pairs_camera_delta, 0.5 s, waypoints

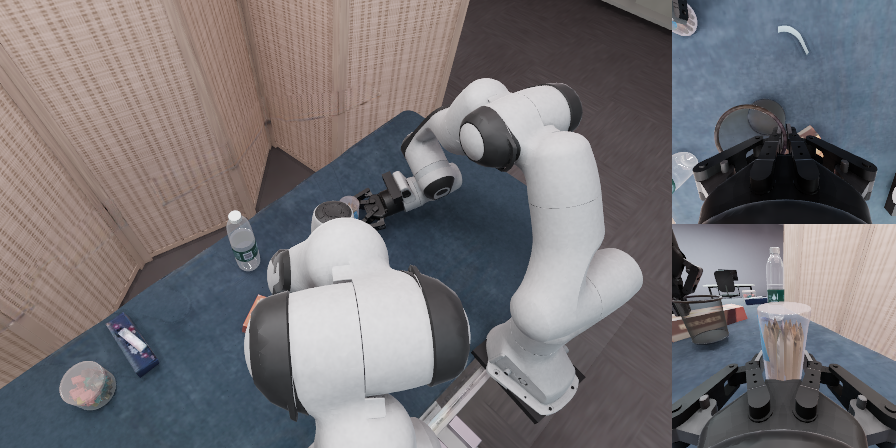R 38 -15 1268, -92 38 6, -29 -79 53, 51. L -6 166 1089, 0 58 82, 58 67 -47, 5. Camera 1091, 0 -56 -83

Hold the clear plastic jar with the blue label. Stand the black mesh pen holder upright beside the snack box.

R: position x=+0 y=+0 z=+0 rotation rx=+0.0 ry=+0.0 rz=+0.1 grip=-40 | L: position x=-3 y=+3 z=+14 rotation rx=+1.0 ry=+0.3 rz=-0.3 grip=+40
